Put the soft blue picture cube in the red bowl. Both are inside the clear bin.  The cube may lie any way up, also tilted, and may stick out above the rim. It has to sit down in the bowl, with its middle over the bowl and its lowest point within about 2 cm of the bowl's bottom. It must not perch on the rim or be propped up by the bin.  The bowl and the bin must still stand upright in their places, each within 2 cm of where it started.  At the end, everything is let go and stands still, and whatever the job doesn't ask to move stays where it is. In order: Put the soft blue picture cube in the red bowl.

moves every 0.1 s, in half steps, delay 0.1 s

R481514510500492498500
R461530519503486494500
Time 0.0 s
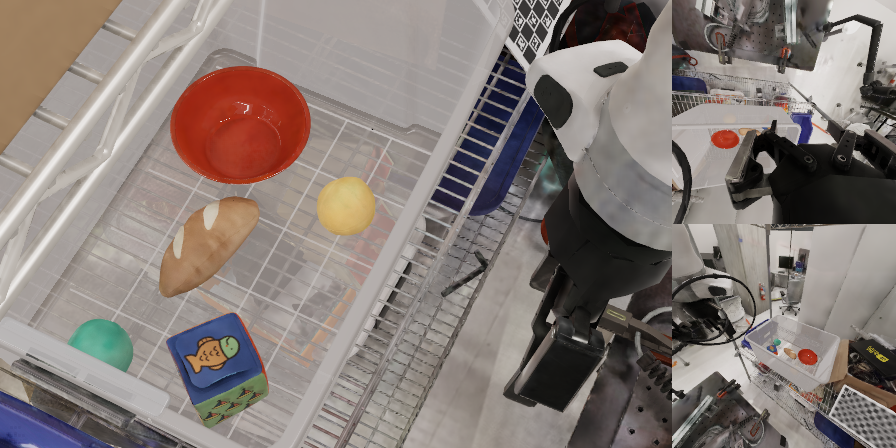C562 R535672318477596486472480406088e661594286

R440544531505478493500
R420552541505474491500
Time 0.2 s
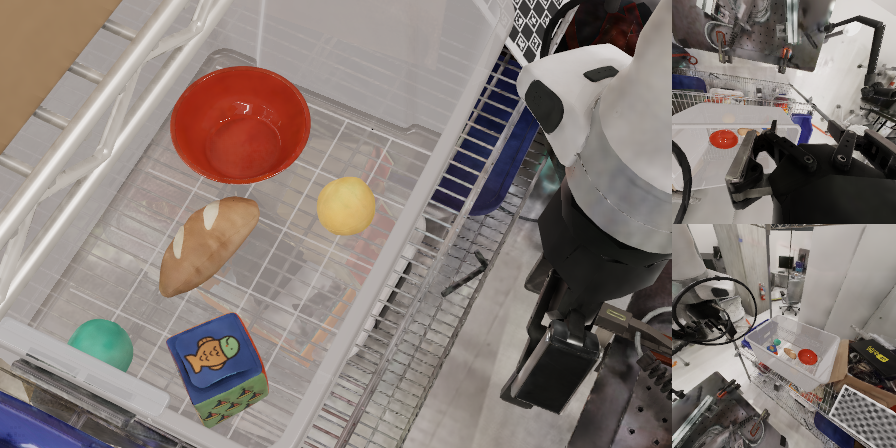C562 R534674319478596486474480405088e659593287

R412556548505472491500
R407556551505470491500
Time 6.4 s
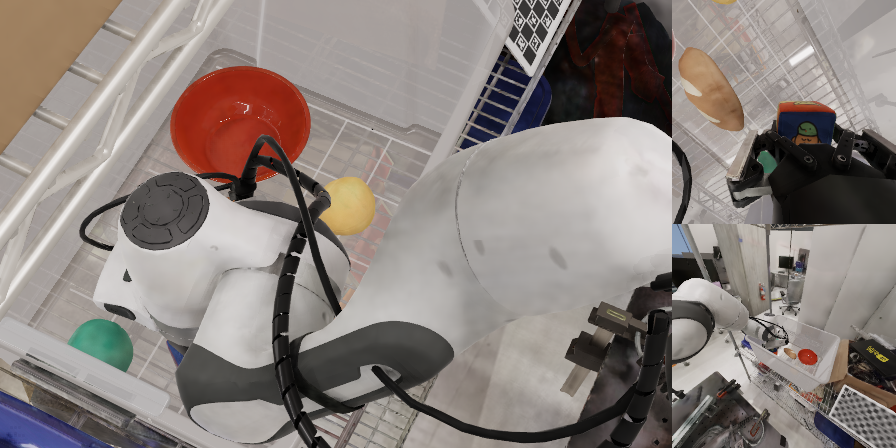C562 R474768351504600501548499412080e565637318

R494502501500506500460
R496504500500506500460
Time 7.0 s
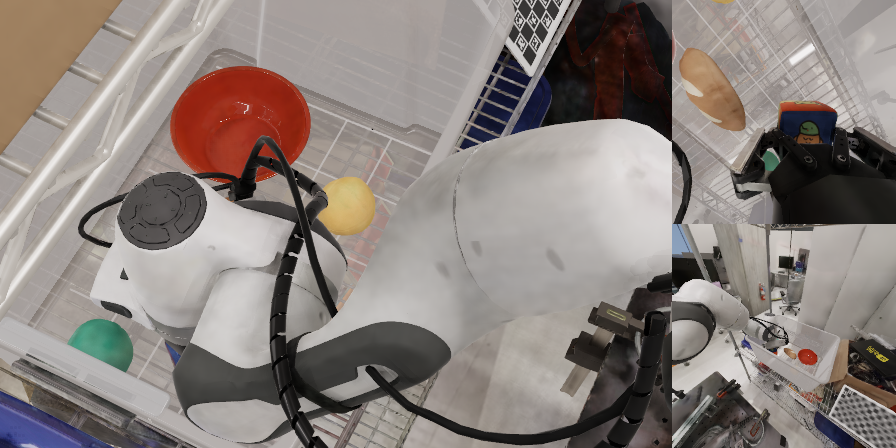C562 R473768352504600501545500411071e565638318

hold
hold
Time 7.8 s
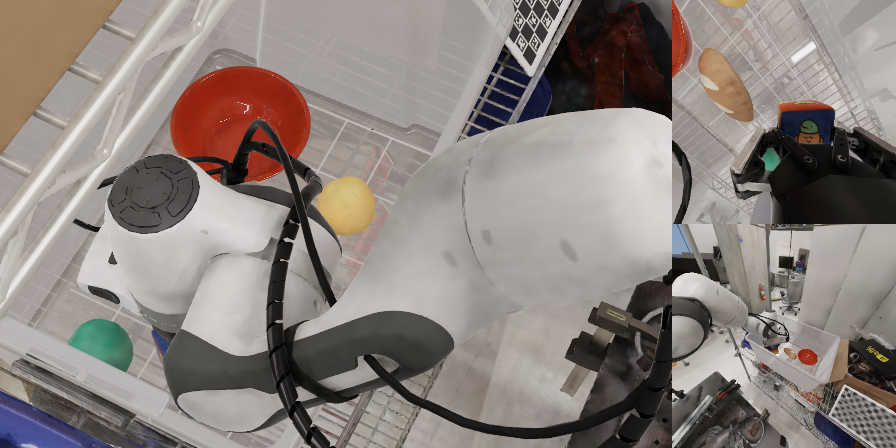C562 R470760353501600502544502410068e567634318

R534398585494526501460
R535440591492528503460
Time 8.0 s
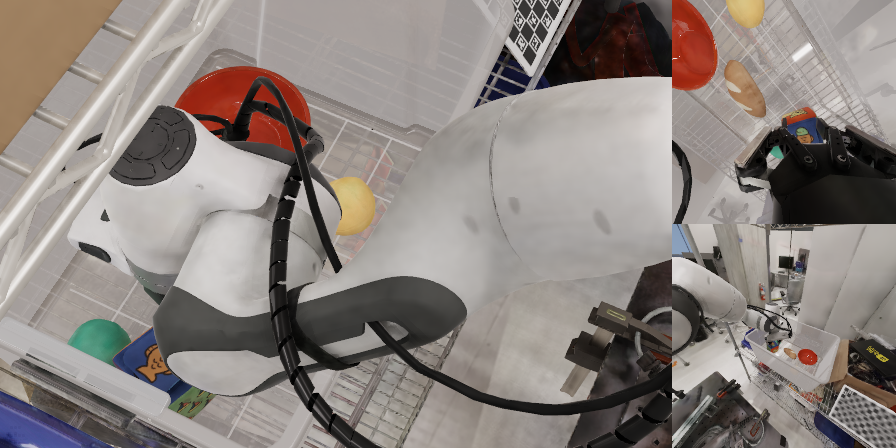C562 R470750359500600503540503408051e569630318

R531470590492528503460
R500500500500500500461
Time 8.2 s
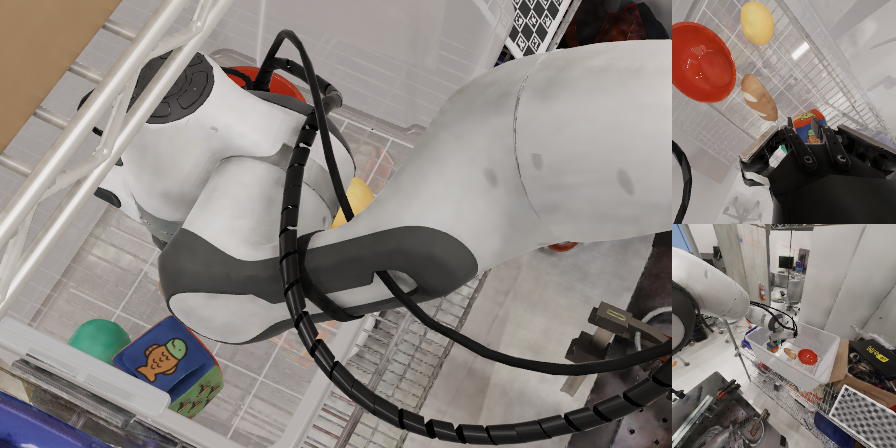C562 R472746367498600502533502406034e571628321

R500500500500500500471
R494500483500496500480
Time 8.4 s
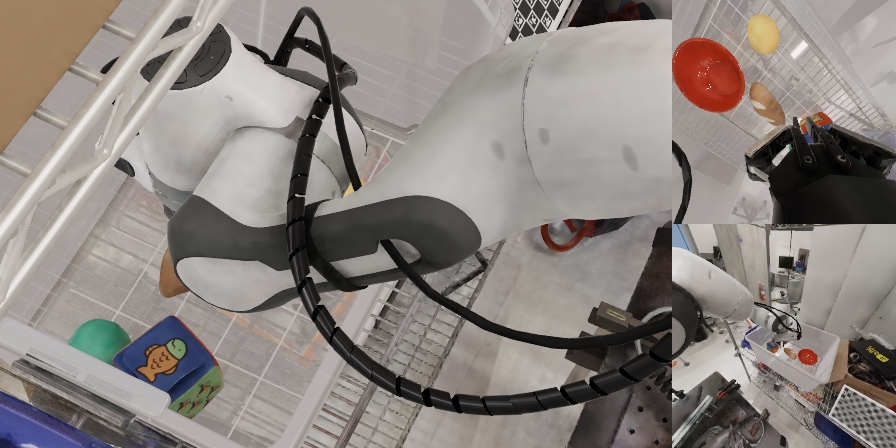C562 R473746370498600501530502405015e572628322

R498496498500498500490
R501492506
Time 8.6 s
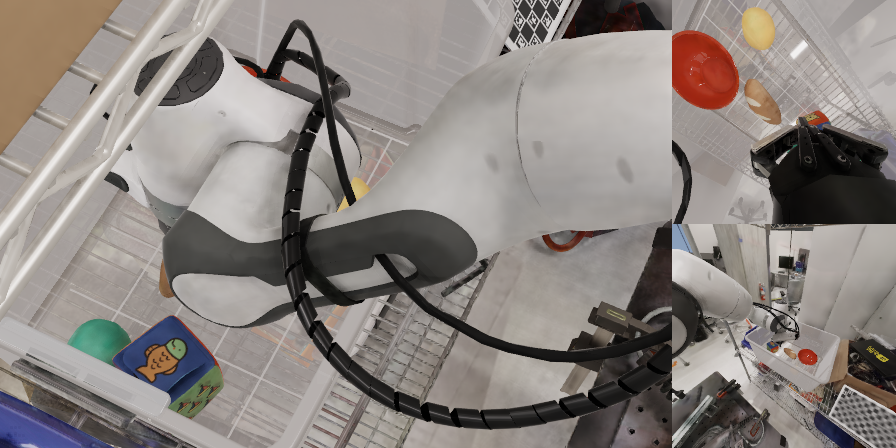C562 R472746368498600501531502405000e571629322

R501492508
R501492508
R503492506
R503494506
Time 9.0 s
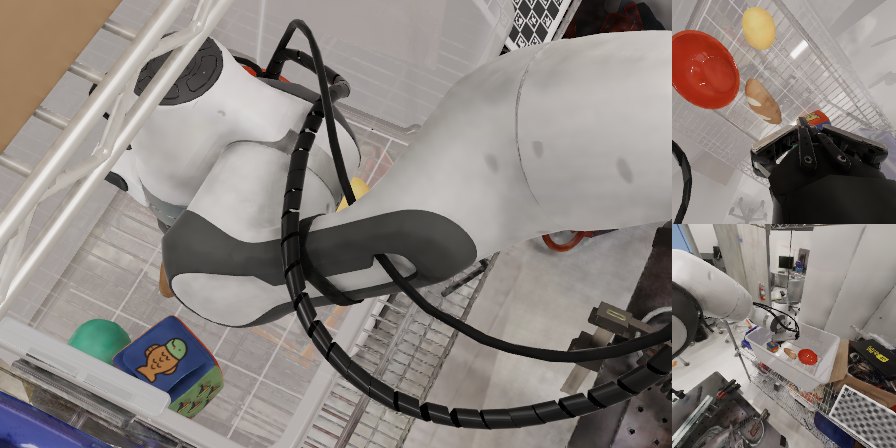C562 R472746368498600501531502405000e571629322

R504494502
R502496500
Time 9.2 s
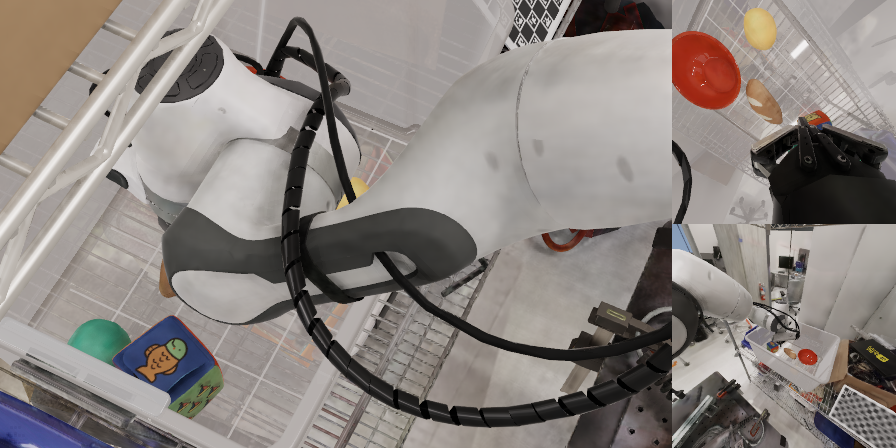C562 R472746369498600501531502405000e571629322

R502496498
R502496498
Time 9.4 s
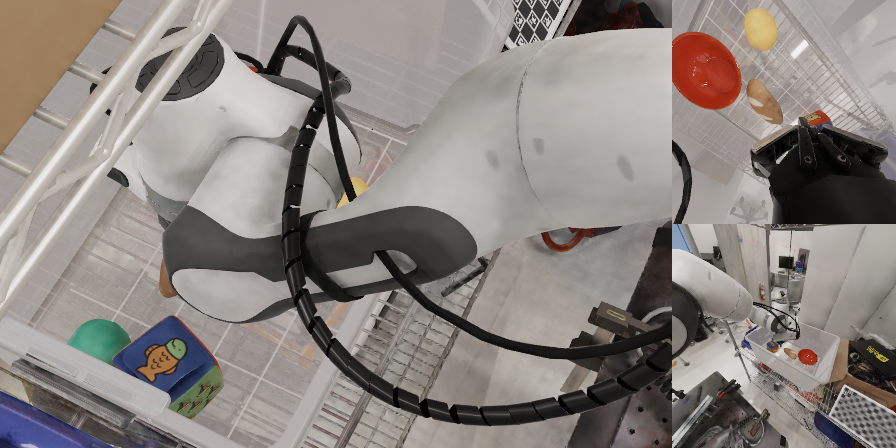C562 R472746369497600501530502405000e571629322

R502496498
R497492488498490504540
R491490477497480506540
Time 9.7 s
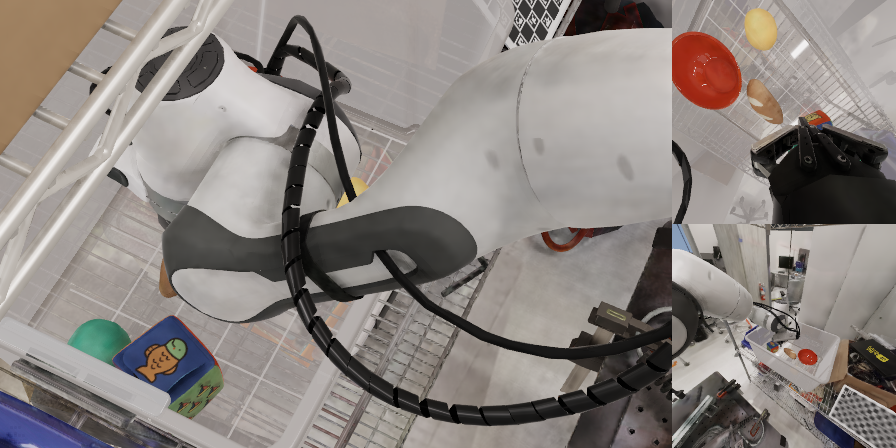C562 R472746369497600501531502405001e571629322

R483484460493468511540
R476480447490462515540
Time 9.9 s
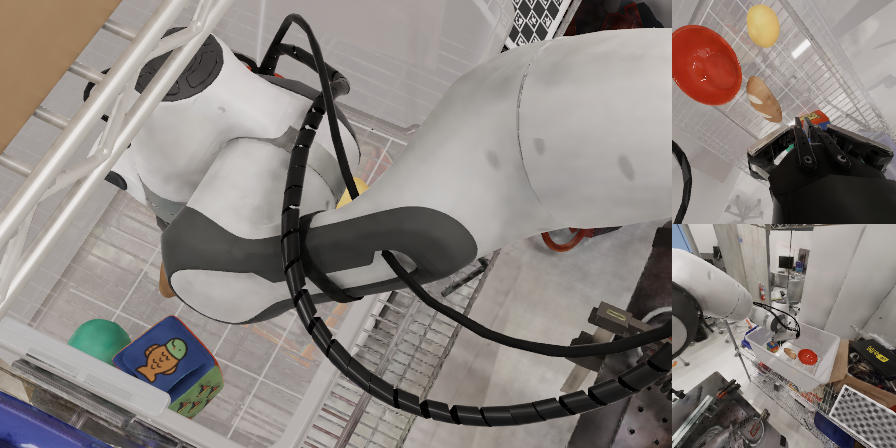C562 R471745368497600501536502407016e572629322

R483484456492470513540
R489486458490472513540
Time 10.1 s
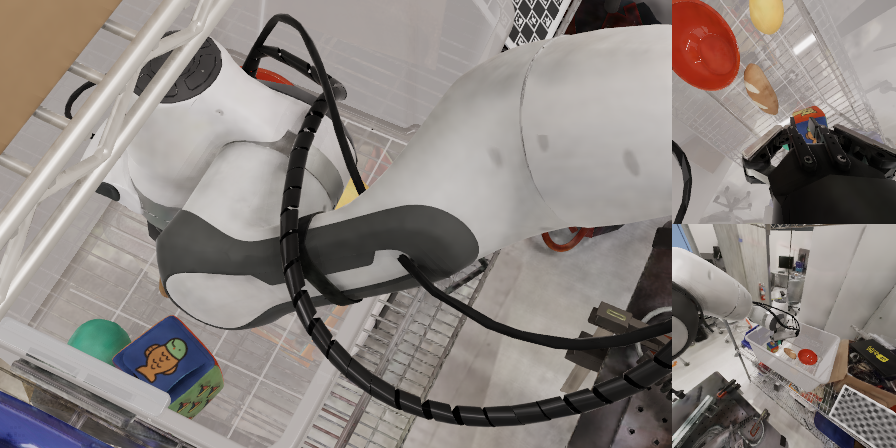C562 R468744364494600498545501410034e572628322

R493488459491472511540
R493488459491474511540
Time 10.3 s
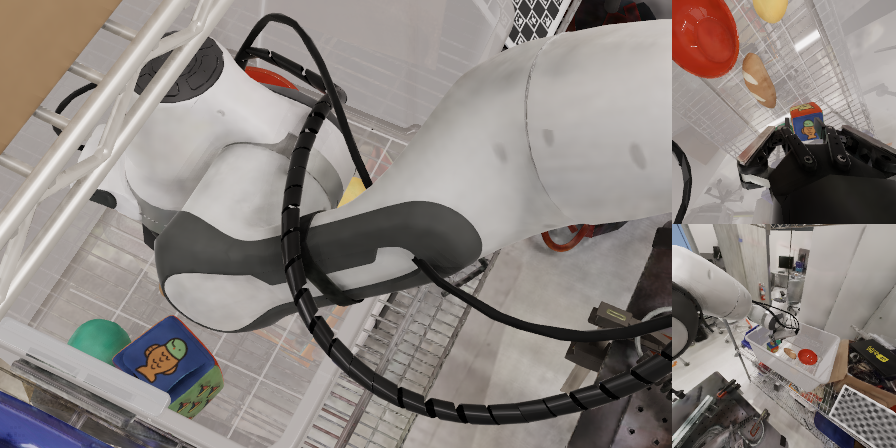C562 R467743362491600496551501414052e573628323

R494490465493478511531
R496492467493482509522
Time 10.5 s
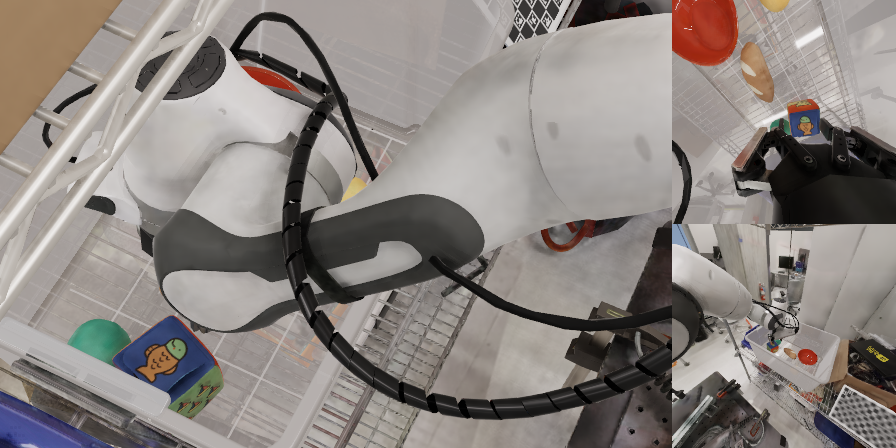C562 R466743360490599494556500417070e573627323

R498496469493484507513
R499496472495486507500
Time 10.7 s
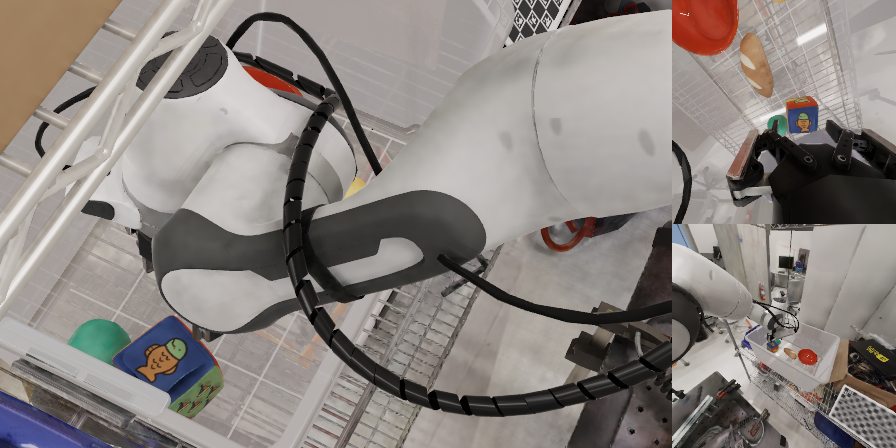C562 R465742358488599492560500420086e573627324

R499498472495486507500
R499500472495486507500
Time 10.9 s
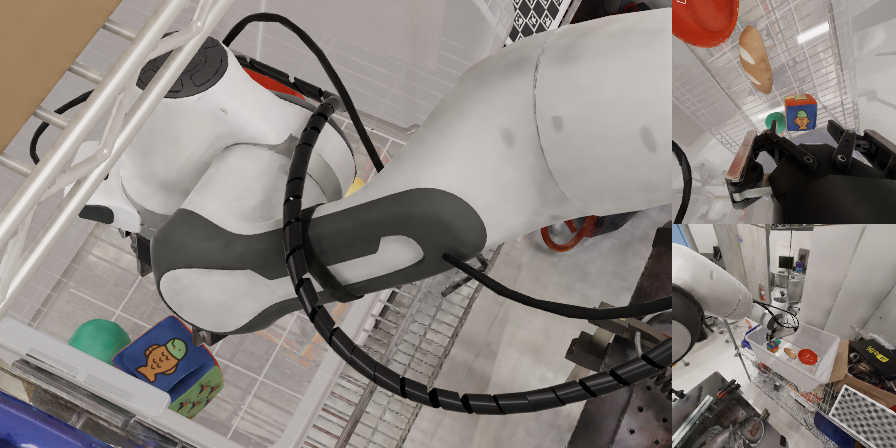C562 R464742357488599490563500422088e574627324

R501500476495490505500
R502498480496494503500
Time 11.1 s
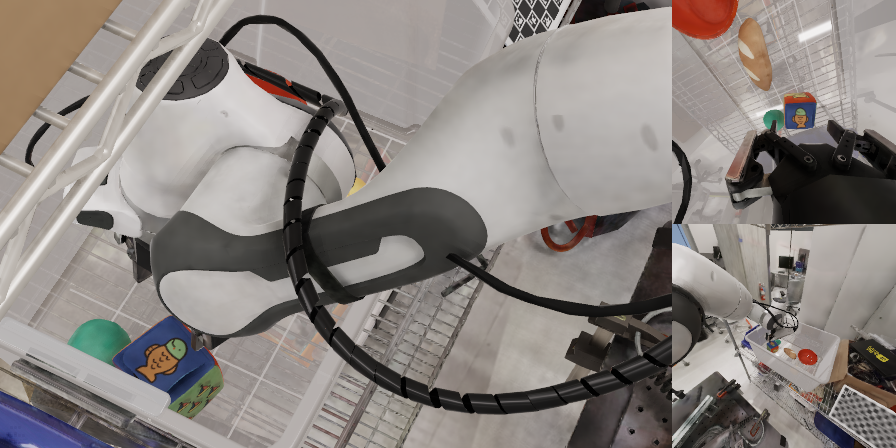C562 R464742355487599489566500424088e574627324

R504498486
R503500488
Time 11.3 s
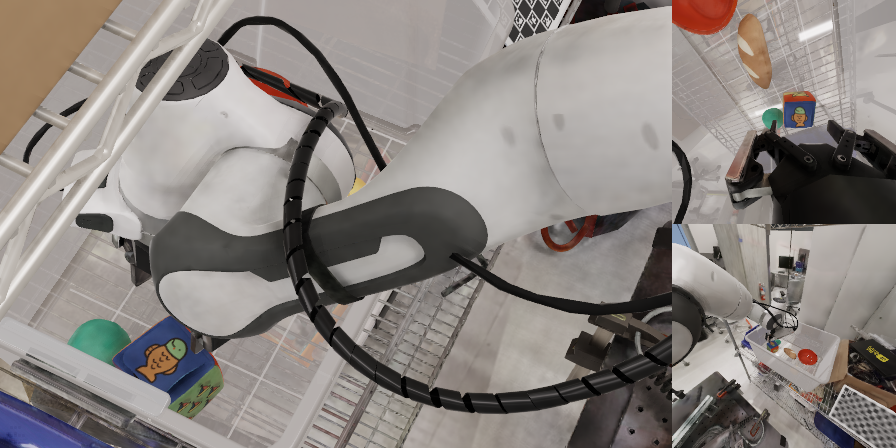C562 R463742355487598489567500425088e574627324

R505500489
R505500489
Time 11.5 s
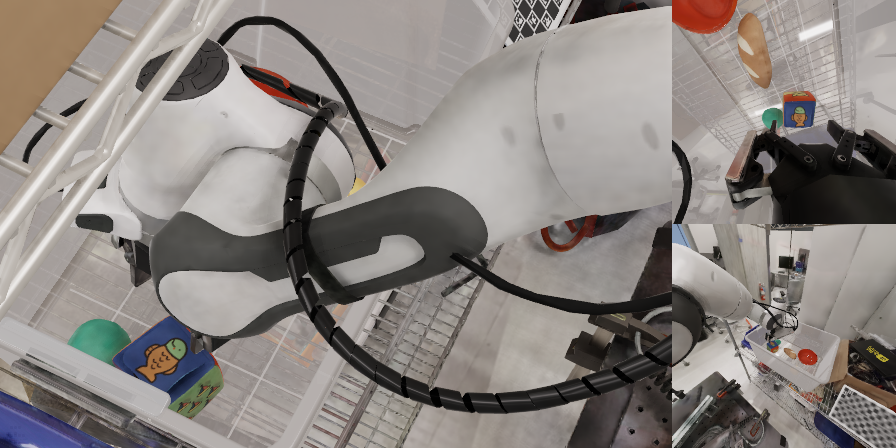C562 R463742355487598488567500426088e574627325

R505500491
R505498495
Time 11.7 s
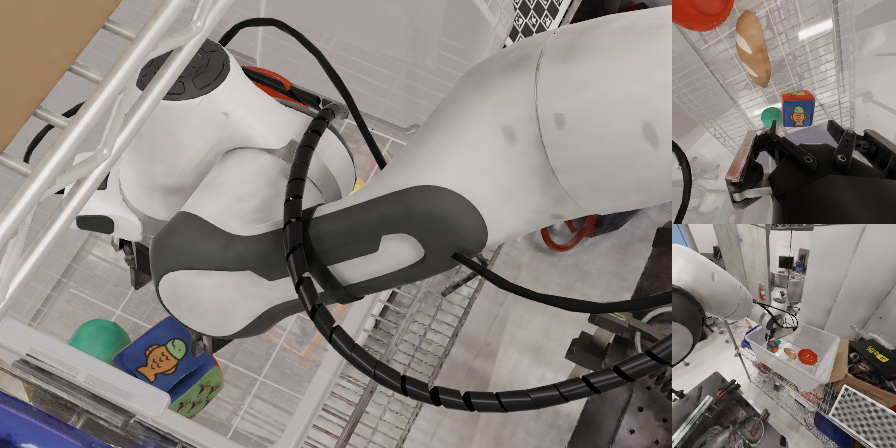C562 R463742354487598487567500426088e574627325

R504496497
R502496498
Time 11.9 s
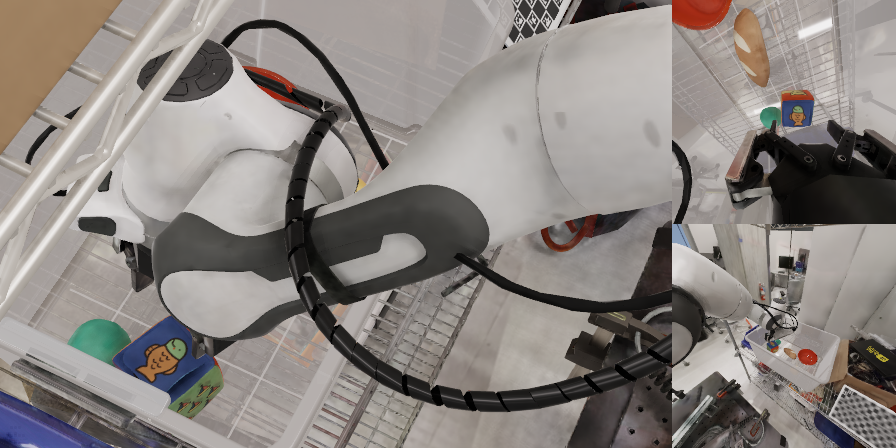C562 R464742353486598487567500426088e574627325

hold
hold
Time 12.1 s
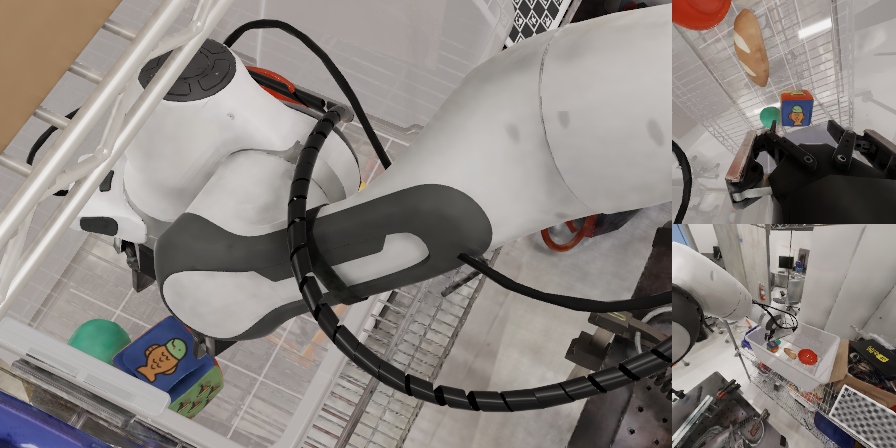C562 R464742353486598487567500426088e574626325

hold
hold
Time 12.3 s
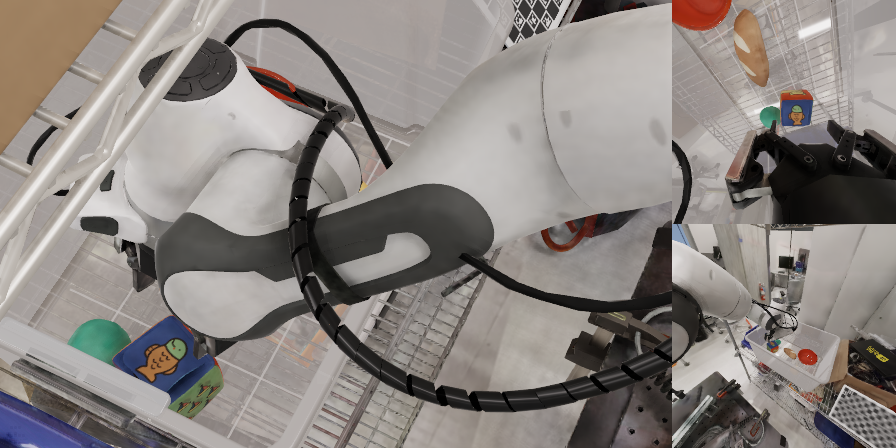C562 R464742353486598487567500426088e575626325

hold
R496524500502498500500
R494546497502498498500
R490574497502496496500
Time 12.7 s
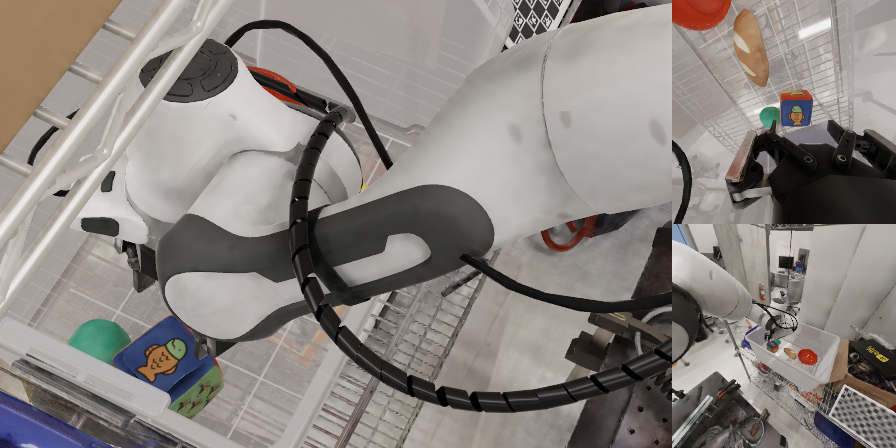C562 R465743353486598487567500426088e574626325

R486596496505496495500
R480606498504496497500
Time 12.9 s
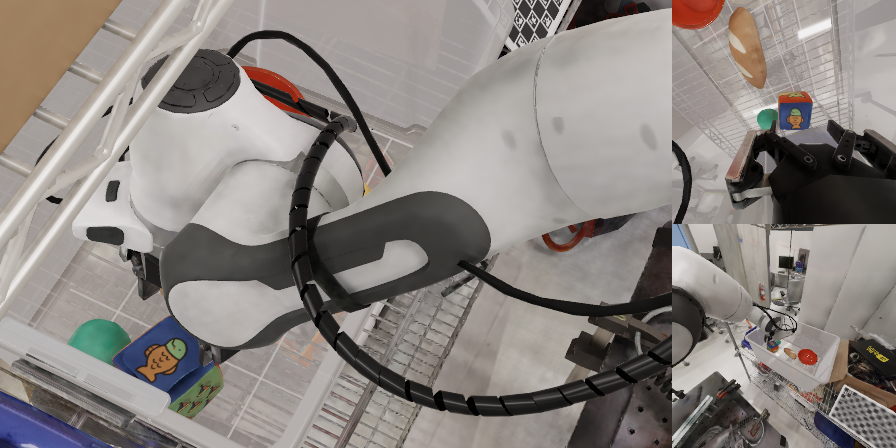C562 R465746352487598487567499426088e574628325

R476606501506496499500
R473598507506496499500
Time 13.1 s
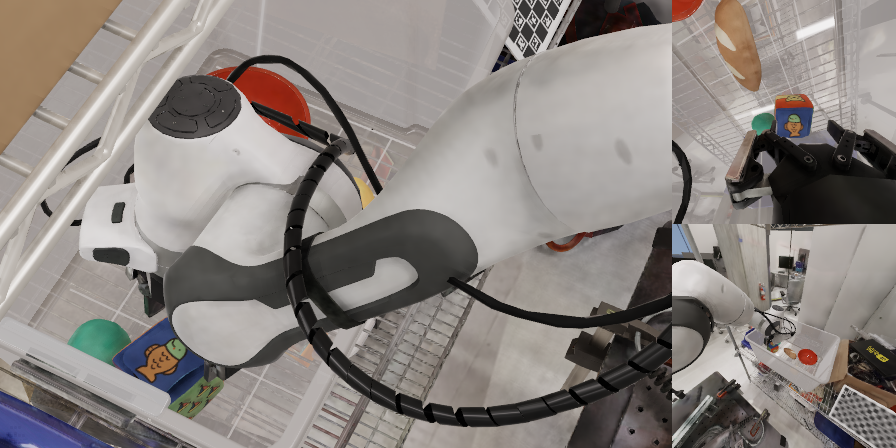C562 R465754351488598486568498426088e572631325

R473592509508496499500
R474574511508498499500
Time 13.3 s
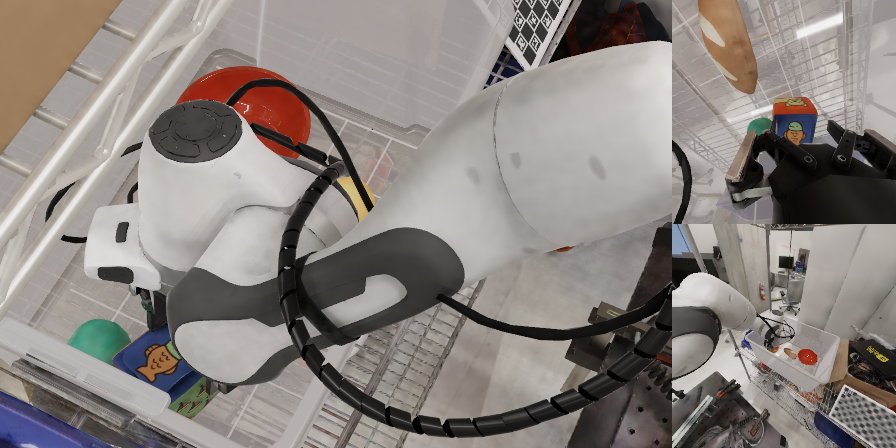C562 R465760350488598486568498427088e570635326

R477564509506498499500
R485556504504498497460
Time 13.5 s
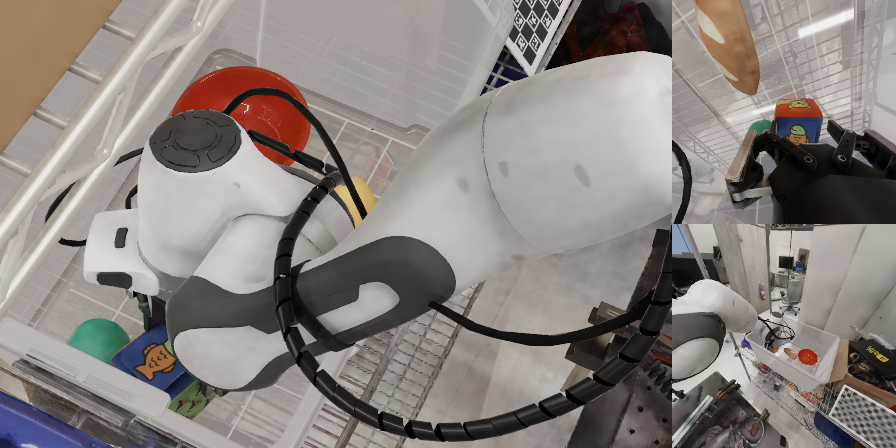C562 R464763351487598487568499427088e569638327

R483542508506498497460
R481526510506498499460
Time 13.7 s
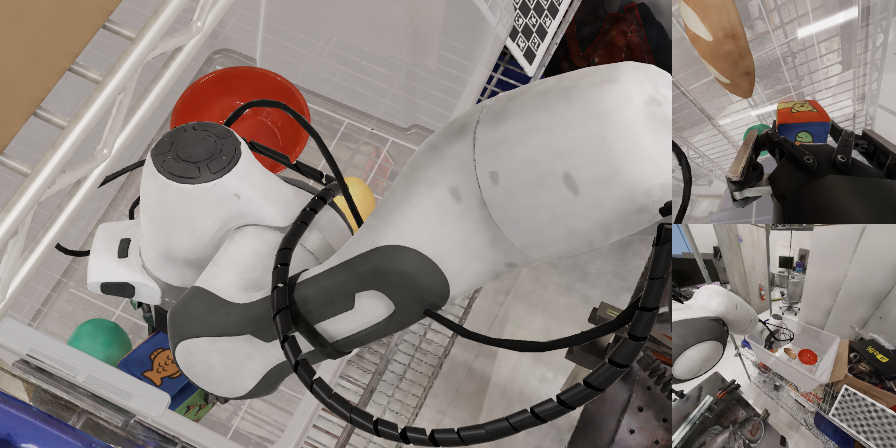C562 R464767350487598486568498427080e568639327

R481516510506496499460
R485518508506496497460
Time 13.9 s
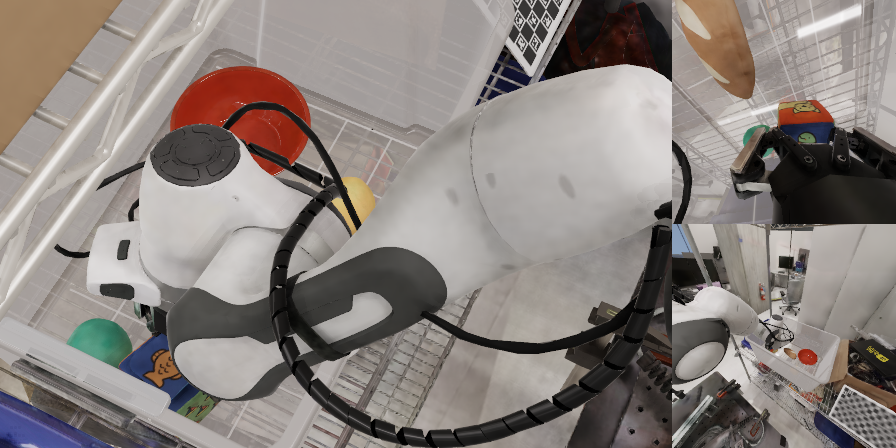C562 R464767351487598486568498427070e567640327

R485518508506498497460
R487518508506498497460
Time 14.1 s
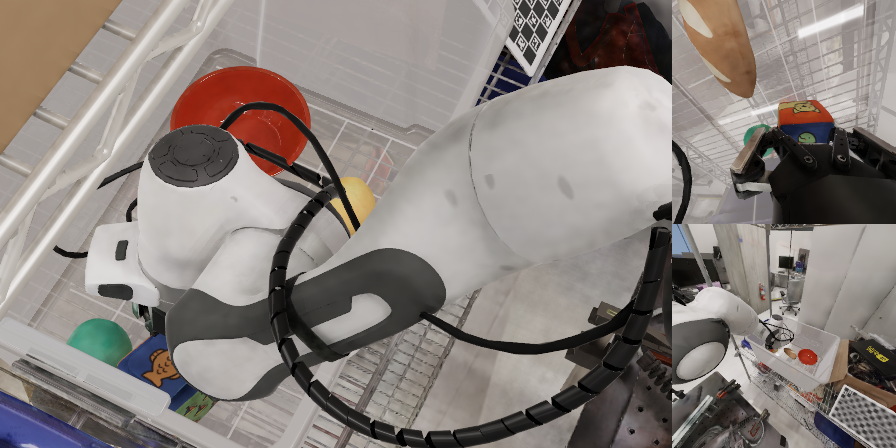C562 R463767351487598487568499427070e567641327

R491516507
R497514506
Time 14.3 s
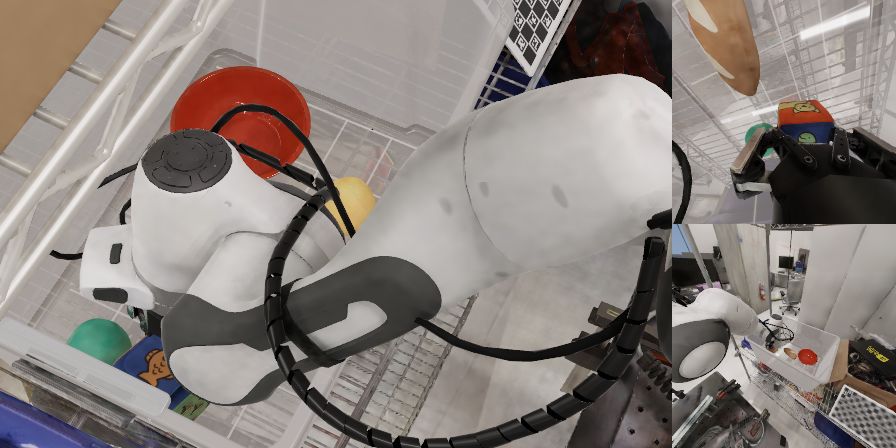C562 R462767351487598488569500428070e566642326

R501514504
R503514504
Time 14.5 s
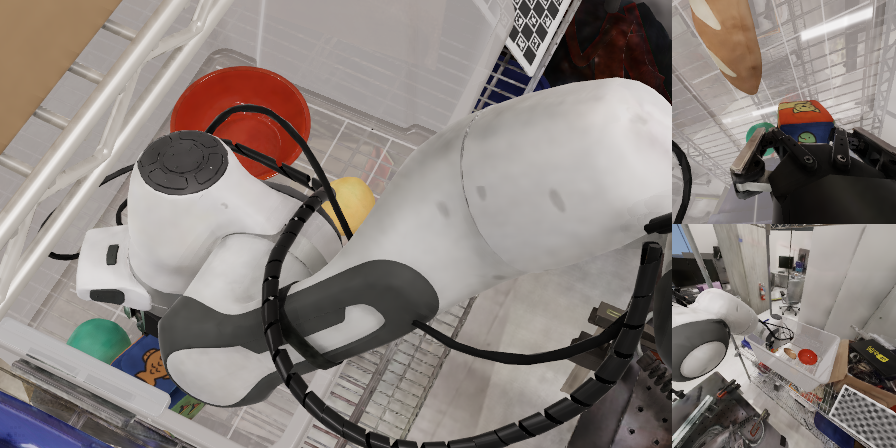C562 R461767351487599489570501428070e566642326

R508488501
R514464498
R523424493
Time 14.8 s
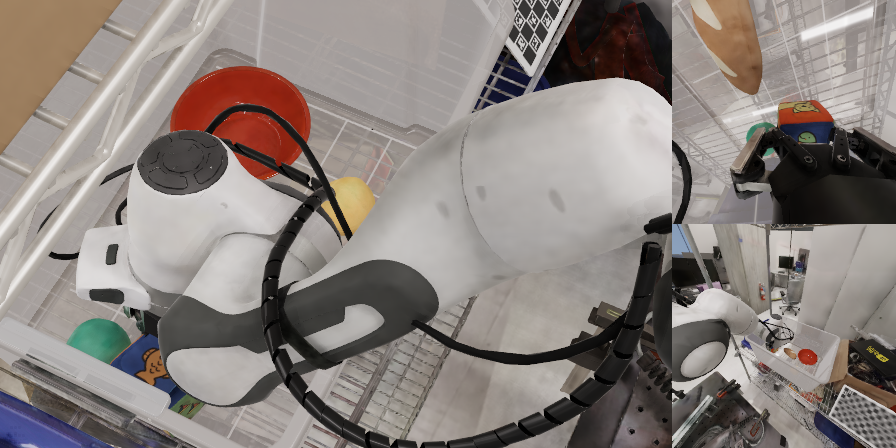C562 R461767351487599489570501428070e566642326

R534384488
R549360508499512496490
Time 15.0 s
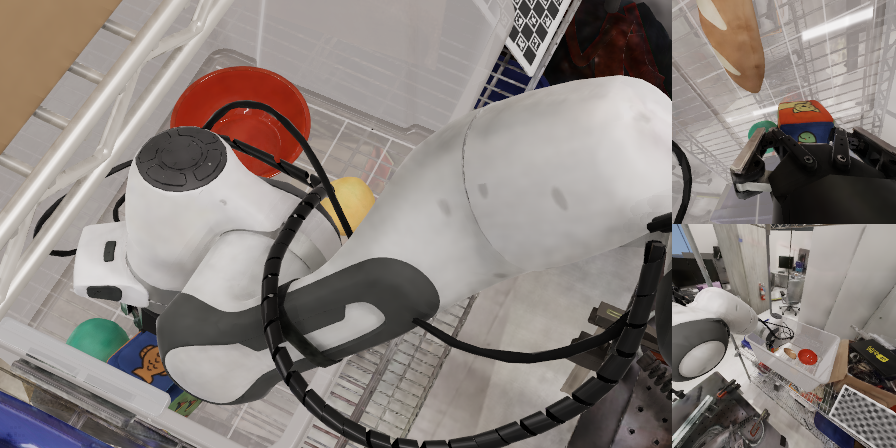C562 R461765352486598489570502428070e567640326

R563352530499522494490
R568388557497532494490
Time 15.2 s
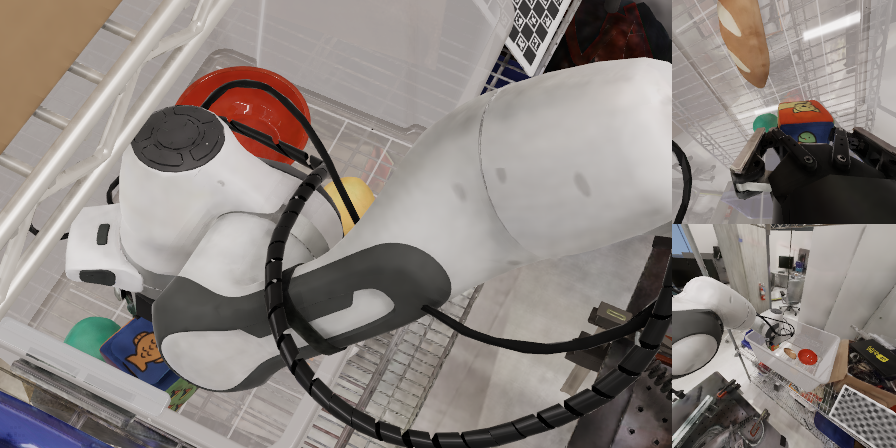C562 R461756353486598490569503427070e569635325

R567430575495538495490
R559464576493540495490
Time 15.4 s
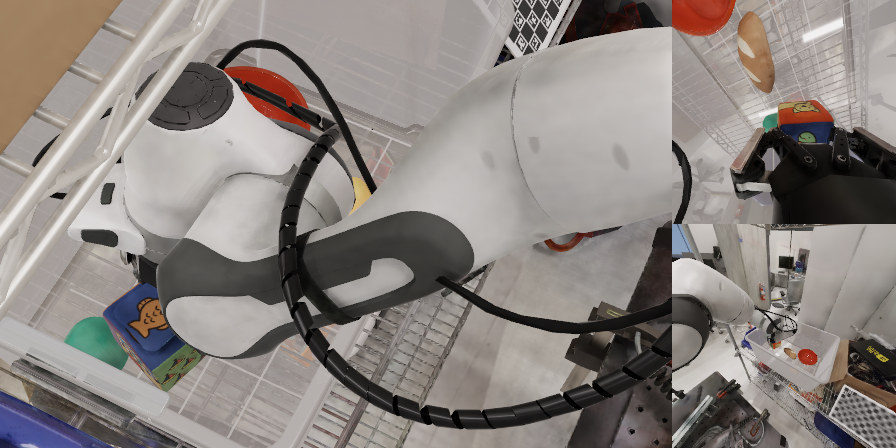C562 R463748358485599492564504423070e572630325

R551484577492540497490
R543488576492540497490
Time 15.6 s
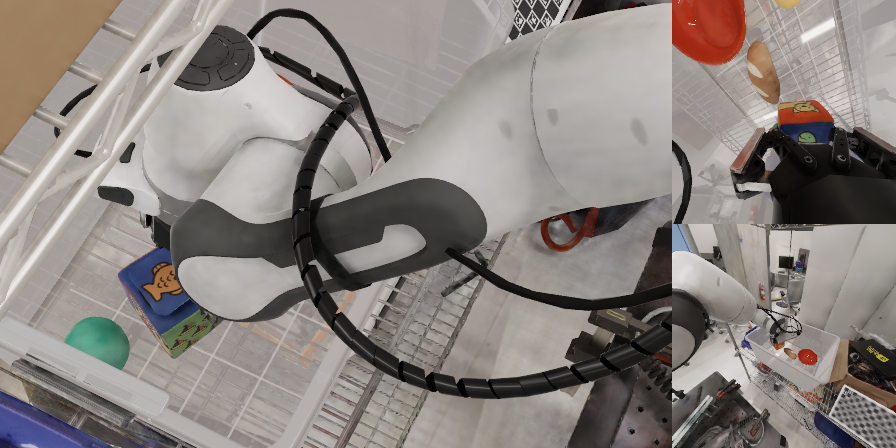C562 R467746366485599494556503418070e574628326

R533488573492540499490
R527486576492540499490
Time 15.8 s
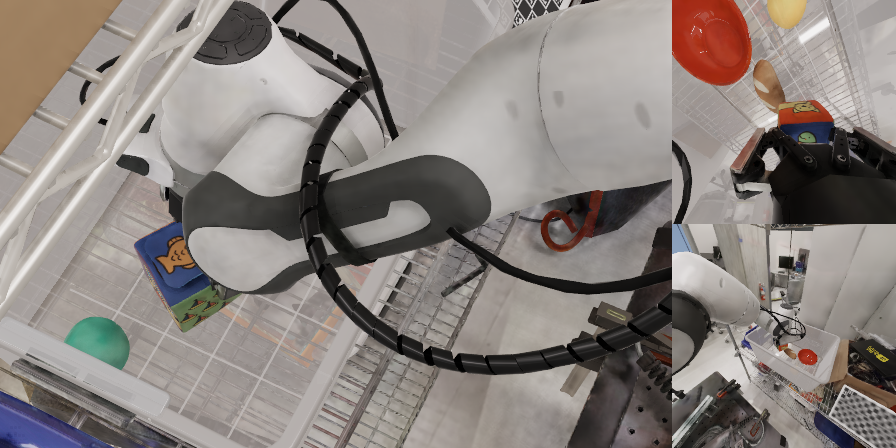C562 R470746372485599495549503413070e575628328

R520486581492540501490
R516488583494540501490
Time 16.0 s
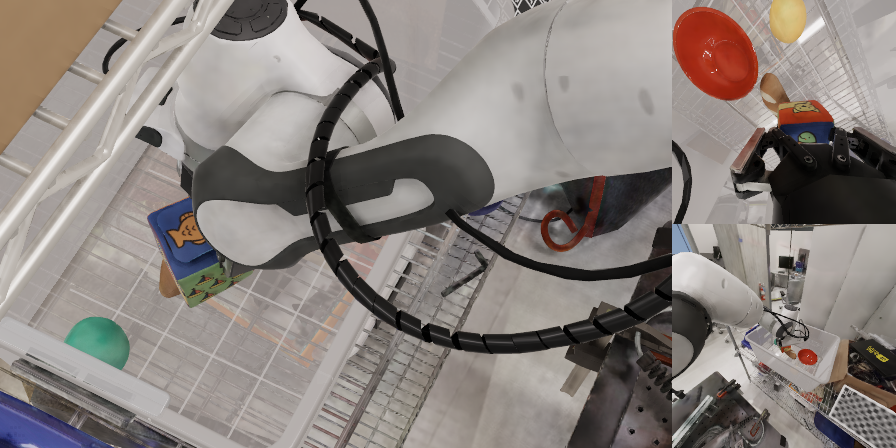C562 R472746379485599496541503409070e575629329

R516492585492540501490
R514492586492542501490
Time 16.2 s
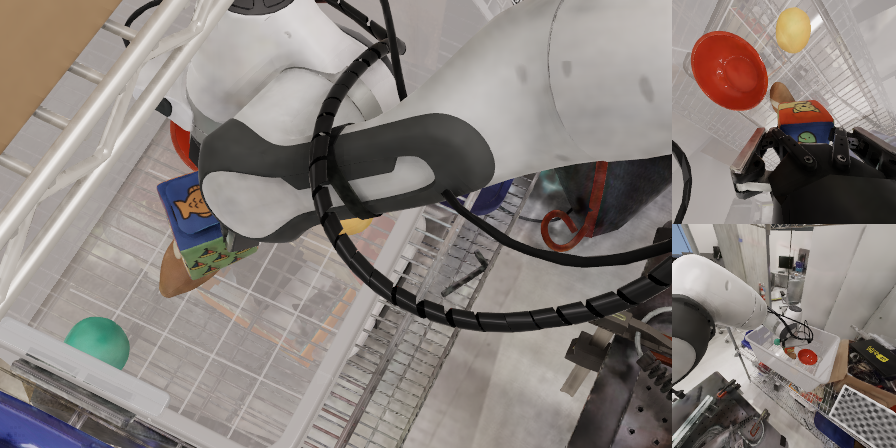C562 R473745386484599498533503406070e575630331

R512492584492540501490
R512492586492540501490
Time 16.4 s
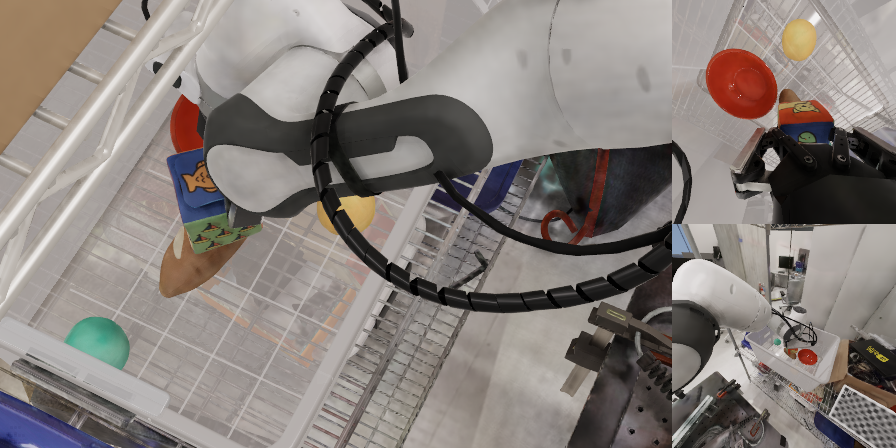C562 R475745393483599499524503403070e575631333

R511492588492540501490
R512492586492540501490
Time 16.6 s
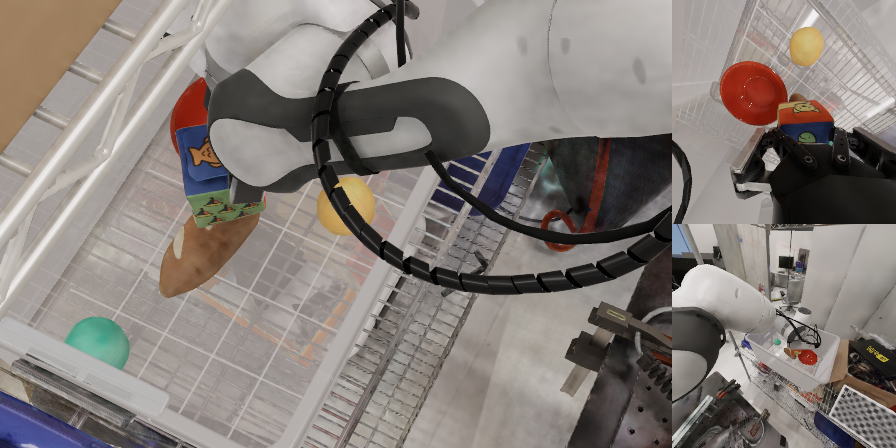C562 R476745399483599501516503401070e575633335

R511498590492542501490
R509502590492544501490
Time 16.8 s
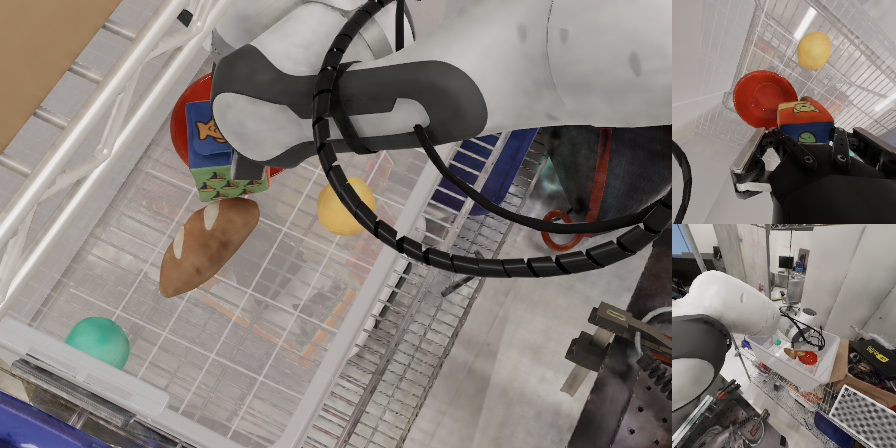C562 R477745406483599502507503400070e575636337

R506504581492540503490
R502520567494538503490
